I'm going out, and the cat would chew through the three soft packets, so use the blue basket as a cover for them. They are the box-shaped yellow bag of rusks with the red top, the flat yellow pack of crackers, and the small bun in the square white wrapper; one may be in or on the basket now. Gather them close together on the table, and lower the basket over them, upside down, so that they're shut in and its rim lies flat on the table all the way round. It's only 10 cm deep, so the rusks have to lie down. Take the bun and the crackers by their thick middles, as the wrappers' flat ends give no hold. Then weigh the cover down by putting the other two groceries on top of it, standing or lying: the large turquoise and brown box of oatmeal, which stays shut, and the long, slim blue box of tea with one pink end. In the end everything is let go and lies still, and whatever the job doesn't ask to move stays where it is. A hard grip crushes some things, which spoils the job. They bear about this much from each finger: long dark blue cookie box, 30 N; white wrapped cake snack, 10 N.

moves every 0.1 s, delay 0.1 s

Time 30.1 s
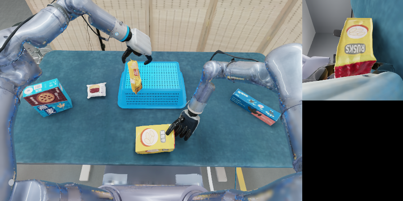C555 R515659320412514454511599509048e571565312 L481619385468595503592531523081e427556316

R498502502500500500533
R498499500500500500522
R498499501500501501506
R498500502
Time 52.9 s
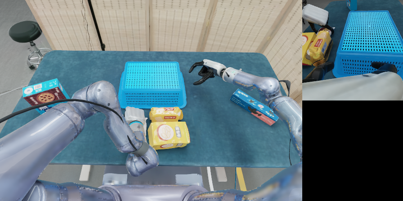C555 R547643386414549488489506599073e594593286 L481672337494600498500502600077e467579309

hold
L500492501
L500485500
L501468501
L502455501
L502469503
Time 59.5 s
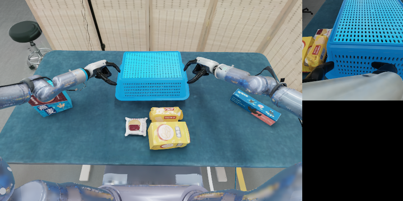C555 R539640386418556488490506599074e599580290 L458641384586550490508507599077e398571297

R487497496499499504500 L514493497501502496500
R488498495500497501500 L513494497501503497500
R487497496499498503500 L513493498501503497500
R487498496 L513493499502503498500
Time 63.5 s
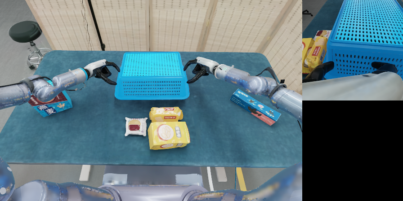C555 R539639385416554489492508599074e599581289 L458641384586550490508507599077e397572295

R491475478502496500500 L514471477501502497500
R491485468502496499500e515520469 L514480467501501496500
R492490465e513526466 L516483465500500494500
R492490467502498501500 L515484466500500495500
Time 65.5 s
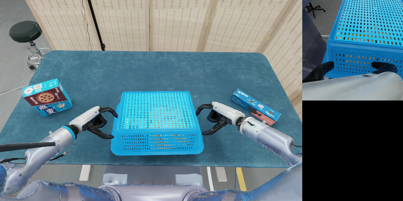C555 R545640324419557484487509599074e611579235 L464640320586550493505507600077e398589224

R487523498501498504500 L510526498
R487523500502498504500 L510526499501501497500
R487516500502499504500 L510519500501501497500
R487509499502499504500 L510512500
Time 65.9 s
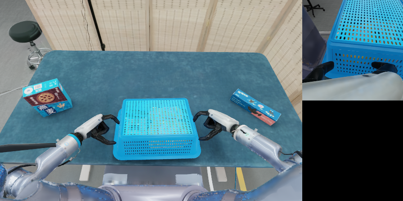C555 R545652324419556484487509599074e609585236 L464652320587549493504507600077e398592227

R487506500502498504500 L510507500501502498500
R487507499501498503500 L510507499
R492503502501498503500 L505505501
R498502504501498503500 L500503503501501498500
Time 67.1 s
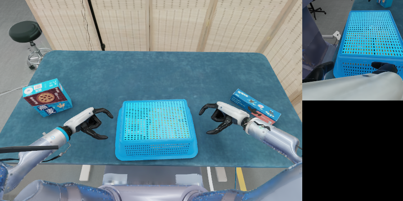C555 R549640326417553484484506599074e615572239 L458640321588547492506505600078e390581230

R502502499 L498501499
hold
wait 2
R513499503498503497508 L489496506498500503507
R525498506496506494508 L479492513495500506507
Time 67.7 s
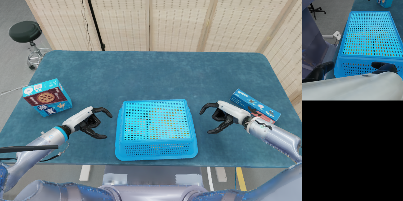C555 R551639326418555484486508599075e615570239 L456640322587549492505508600079e389579230

R532497510495507491505 L473489518494500509505
R533497512495508491500 L471490517494500511500
R528497512496507492500 L475492515495499510500
R527499513495507491500 L476492515494499510500
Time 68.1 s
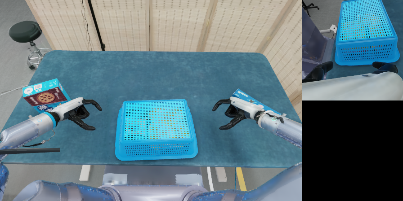C555 R563639330423562488498515599077e616565239 L446636328581558488503516599081e385574235

R530499515495508490500 L473491516494500512500
R527498513496507491500 L476491515495500511500
R526500514495507491500e503485519 L476492515495500511500
R528501517495508490500e502484525 L475492516495500513500
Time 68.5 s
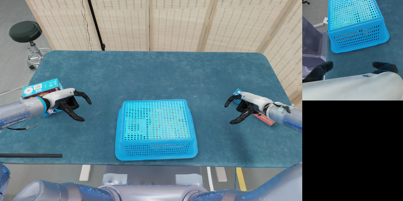C555 R575639335430570492511522597077e617561244 L436633334572568484499524597081e381567244

R526501514496505490500 L478492515497499511500
R525503514495506491500 L479492515497499511500
R528504517495508490500 L475491517496499513500
R524503515496506491500 L480491516497499511500
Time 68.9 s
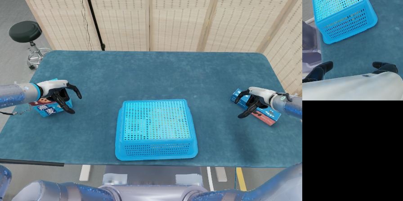C555 R586640341439579493525527593077e617556254 L426630340559578480493529595081e380559254

R524504515495506491500 L480492515498498511500
R527506518495508490500 L476493516498498513500
R524504517496507491500 L477493515498499512500
R522506516496506492500 L478494515498498511500
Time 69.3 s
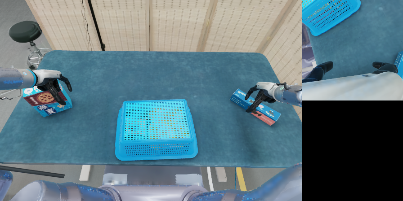C555 R597641348450586494538529588077e616556265 L417626346546586479486531594081e380553263

R525508518495507491500 L475495516499498512500
R522508516495507491500 L477495516499498512500
R521509517496506492500 L476497515500497512500
R524512518496506491500 L474497516500497512500
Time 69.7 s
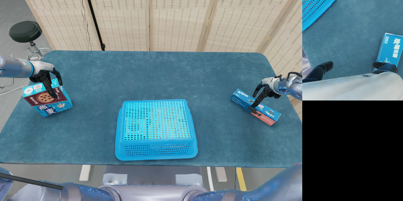C555 R608644355460592492550529582078e612558276 L407624352532592479477529593081e382549271

R524512517496507491500 L473498515500497512500
R522514518495507491500 L472499516501497511500
R522516518495506491500 L471501515501497511500
R517516515496506492500 L473501513501496511500
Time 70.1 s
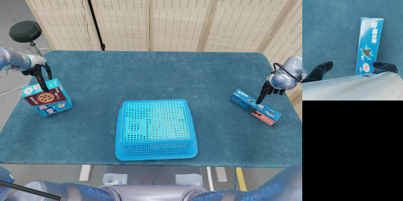C555 R619650362472596490562526574078e606563287 L396624359517597481469524592081e384549276

R509511509498503495500 L484501509501498507500
R502504504 L487503507501499505500
L486504507501498505500
L487504507501498504500e503501507
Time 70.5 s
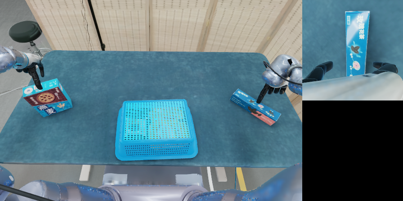C555 R623653365477597488567524570078e601567293 L388624362507598483463519591081e385551280

L489503505500498504500e503499506
L491501504500499504500
L494501504
L494502503501499502500
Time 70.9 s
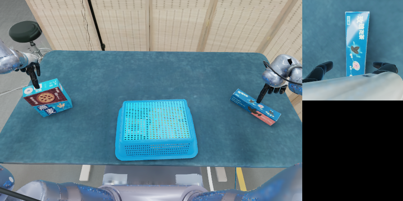C555 R623653365477597488567524570078e601567293 L384625364503599483460516590081e386552282

L494502503
L494502503500499502500
L495501504500499503500
L497501503
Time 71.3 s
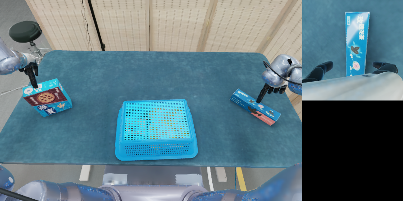C555 R623653365478597488567524571078e601567293 L381626365500599484458515590081e386553283

hold
hold
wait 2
R498507499
R497514497
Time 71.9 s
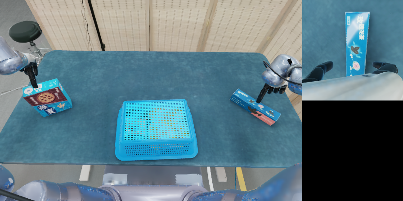C555 R623654365478597488567524571078e600569293 L380626366499599484458514590081e387553283

R496521496
R498523497
R498524498
R498524498
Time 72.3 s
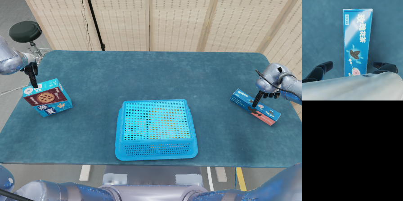C555 R622662365478597488567524571078e599573293 L380626366499599484458514590081e387553283

R499519499
R499515499
R499507500500501500460
R499503500500501500460
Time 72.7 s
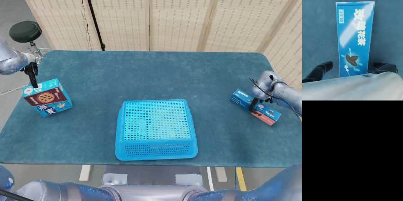C555 R621669364478597488567524570070e596578294 L380626366499599484458514590081e387553283

R500500500500500500460
R500500499500500500460
R500500499500500500460
R501500499500500500460
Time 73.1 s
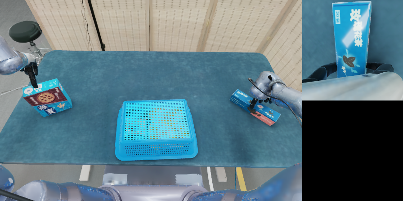C555 R621669364478597488567524570048e596578294 L380626366499599484458514590081e387553283

R501495500
R501490500
R501483500
R501479500
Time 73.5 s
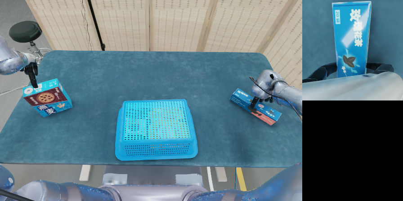C555 R621667364478597488567524571048e597576294 L380626366499599484458514590081e387553283

R502470500
R502462500
R502475501
R502492501
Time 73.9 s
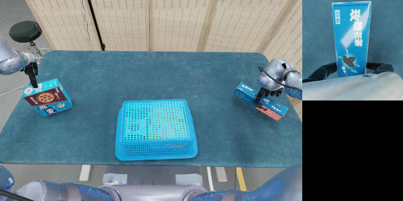C555 R621655364478597488567524571048e600569293 L380626366499599484458514590081e387553283

hold
hold
hold
R488493495
R477486490
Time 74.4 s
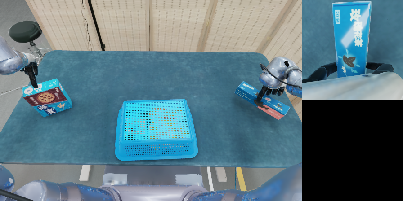C555 R620654363477597488567524570048e601568293 L380626366499599484458514590081e387553283

R473485488
R474486487
R471487487
R483491493
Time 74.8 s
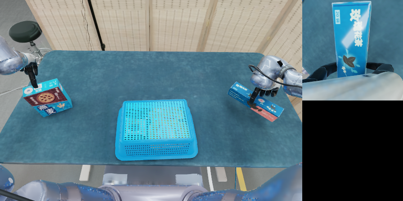C555 R608649358477597488567525570048e602564293 L380626366499599484458514590081e387553283

R482492493
R474490490
R467489490
R480493493
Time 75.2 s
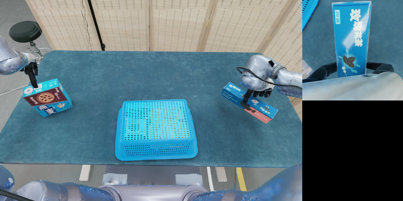C555 R597645354478597488567524570048e600563295 L380626366499599484458514590081e387553283

R480494492500497500490
R473493490501495500490
R467491490501493500490
R480494494501496500490
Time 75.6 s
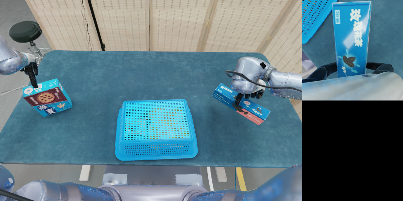C555 R586642350478597487562524575048e597562297 L380626366499599484458514590081e387553283

R479495494501496500490
R472493491501494499490
R465493490501492500490
R480496493500495500490
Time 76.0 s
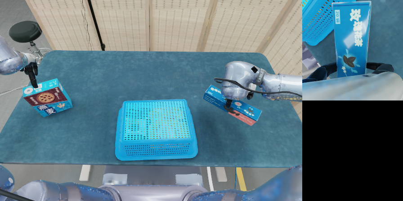C555 R576640347479597487557523579048e594562300 L380626366499599484458514590081e387553283

R479496494500495499490
R472495491501493499490
R464495490501491500490
R480496494500494500490
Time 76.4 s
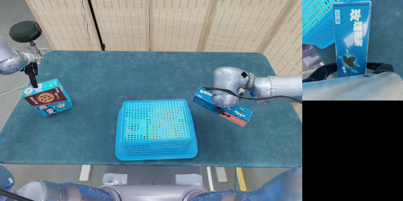C555 R564638343481597485548522585048e589563304 L380626366499599484458514590081e387553283

R479497494500494500490
R471496491500492499490
R464496489500490500490
R478498493500494500490e483493509
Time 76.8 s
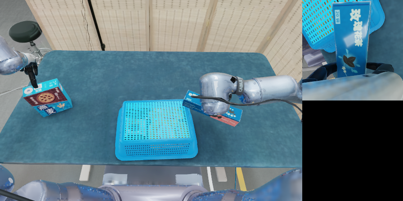C555 R554637341482597483540522589048e583564307 L380626366499599484458514590081e387553283

R479498493500493500490e482491509
R472497492500491499490
R465497490500490499490
R478498493500493500490
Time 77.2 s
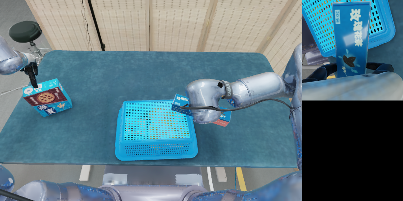C555 R543636338485597482530522593048e574562311 L380626366499599484458514590081e387553283

R479499493500493500490
R472498491500491500490e474490507
R464499489500489500490e468488507
R478498493500493499490
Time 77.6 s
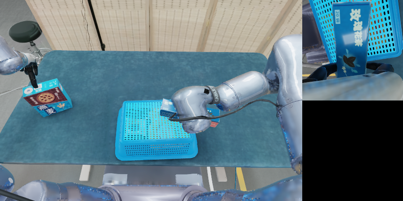C555 R532636334487597480519523596048e565561314 L380626366499599484458514590081e387553283

R478500492499493500490
R472500490499492500490
R465500488499490500490e469492501
R478499493500493500490e478489500
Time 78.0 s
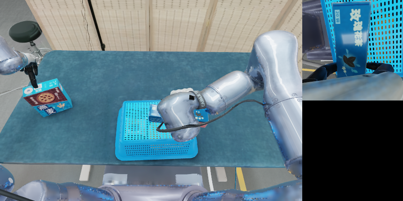C555 R521636330490597477507524597048e556560315 L380626366499599484458514590081e387553283

R479500493500493500490
R473501490500492499490
R465502486499491500490
R478501491499494500490
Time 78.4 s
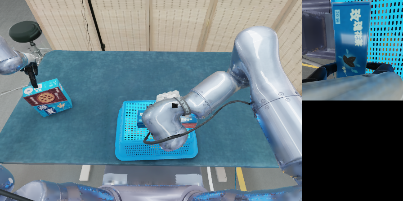C555 R508636326493597475495524597048e545558314 L380626366499599484458514590081e387553283

R486507495
R487514495
R490516496e486505497
R497515499e493503498
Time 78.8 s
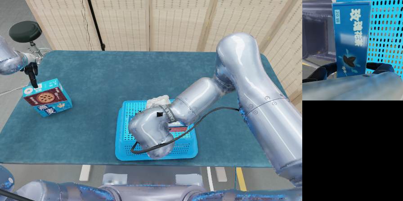C555 R503640324494597475493525597048e540560313 L380626366499599484458514590081e387553283

R501508501501500500524
R500502500500500501524
R500499500500500500518
R500500500500500500505
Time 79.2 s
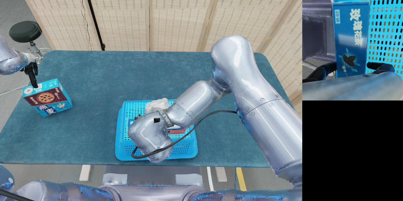C555 R503643324494597475493525597056e538561313 L380626366499599484458514590082e387553283

hold
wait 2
R500495500
R500489501
R500480503
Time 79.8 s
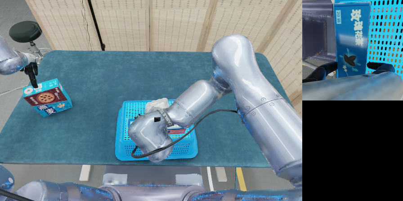C555 R503641324494597475493525597057e539560313 L380626366499599484458514590082e387553283

R500475503
R501466504
R501459504
R500474503
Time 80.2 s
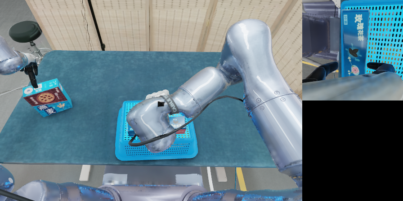C555 R503630325494597475493525597057e540553313 L380626366499599484458514590082e387553283

R500492501e499490498
R501500499e498494499
hold
hold
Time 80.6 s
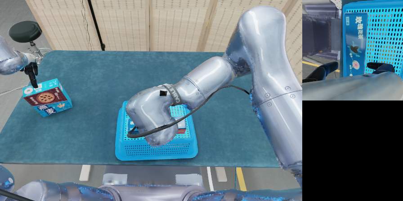C555 R503626325494597475493525597057e541548313 L380626366499599484458514590082e387554283

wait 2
L501507499
L502513498500501500500
L501520497
L500523497
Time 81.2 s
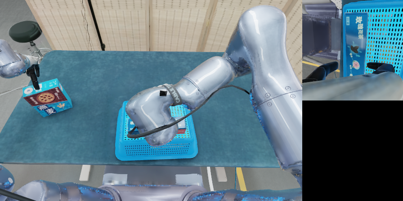C555 R503626325494597475493525597057e541548313 L381631366499599485459514590082e387557283

L499524497
L499523497
L499518498
L499514498
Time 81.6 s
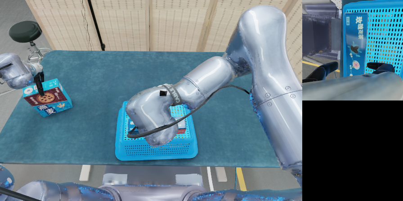C555 R503626325494597475493525597057e541548313 L381639365499599484459514590082e387562283

L498507499500500500460
L499503499500500500460
L499501499500500500460
L499501499500500500460
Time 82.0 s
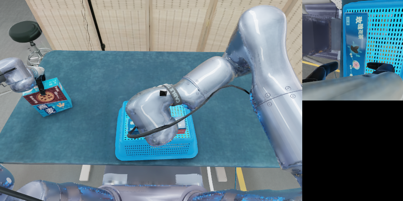C555 R503626325494597475493525597057e541548313 L381641365499599484459514590052e387564283

L499501499500499500460
L499501499500499500460
L499496499
L499491499
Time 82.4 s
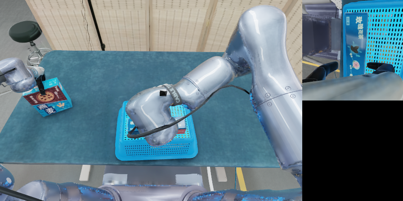C555 R503626325494597475493525597057e541548313 L381641365499599484459514590052e387564283

L499483500
L500477501
L500468502
L500462502
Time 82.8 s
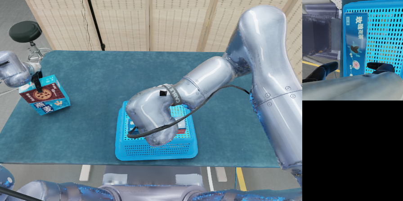C555 R503626325494597475493525597057e541548313 L381635364499599484458515590052e386559283

L500474502
L500491501
hold
hold
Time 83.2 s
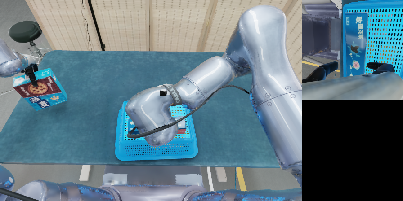C555 R503626325494597475493525597057e544547313 L381627365499599484458514590051e386553283

hold
R511497508498499502500 L513494500501501500490
R523494516496498504500 L526490499501502500490
R528488521496499506500 L534488500502503499490
R526484519496498508500 L533489499502503499490
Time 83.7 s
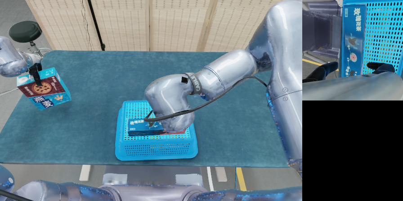C555 R510624329491595471489528595057e554546313 L388625364500599485460514591051e387553284

R526482519495498508500 L532490498502503500490
R517489512497499505500 L522493500
R517491512498500506500 L522494500501502500490
R524490513498498507500 L528492498501502500490
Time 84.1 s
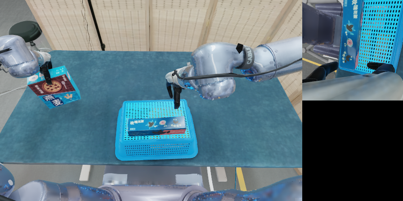C555 R519618336484592465482532593057e579542307 L400621363500599487463512592051e389552288

R532488518499501508500 L536491498502504499490
R520492511499501506500 L524494499501503499490
R521495510500501505500 L523494498501502500490
R528496511501500506500 L529492497501502500490
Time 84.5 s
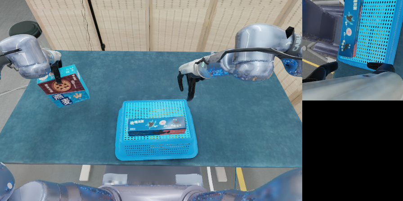C555 R529615341477590464479532593057e593541298 L410619362500599489466511593051e392551292

R536495513502502507500 L536492497501504500490
R523496509501501505500 L523494498
R523498507503502505500 L523494497501503500490e512494512
R529499507505502506500 L529493496501503500490e516493515
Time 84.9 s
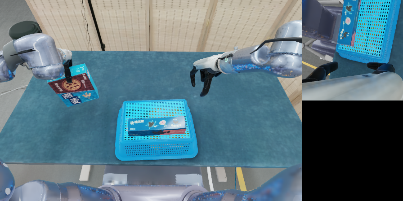C555 R540613344470589466477528593057e605542285 L422616361500599490469510595051e397551298

R538500508506503505500 L535492496501504500490
R524499505505502503500 L523494497
R525499503506503503500 L523495496500503500490
R531498502509502504500 L529493495501503500490
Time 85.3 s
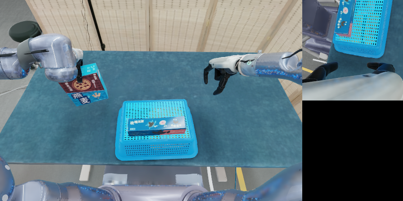C555 R552613346464590474478519596057e612545272 L433614359500600491473509596051e404550304

R539500502510504504500e512505454 L536492495501504500490
R525500502507503503500e506502470 L523494497
R524499499507502502500 L524495497500502500490
R529497498510502502500 L530494495500502500490
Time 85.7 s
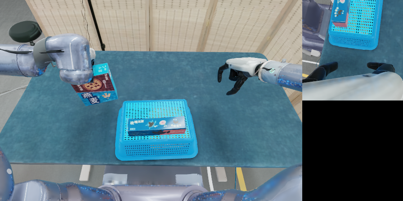C555 R563613347459590486481506598057e616547256 L444611357499600491477508597051e412549309

R535498496512504503500 L537493494500504500490
R521498498508503502500 L522495496e520488507
R520496496508503501500 L522495496500502500490e521485506
R524491495511502501500 L528494495499503502490
